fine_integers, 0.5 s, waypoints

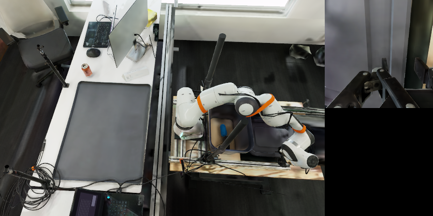R 657 -163 52, -2 34 -94, -1 -94 -34, 46. Camera -101 -597 1481, -4 46 -89, 100 7 0
65742,-16319,5234,-27936,69,259,4590

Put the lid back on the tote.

66574,-15676,3103,-27958,-47,-19,4627
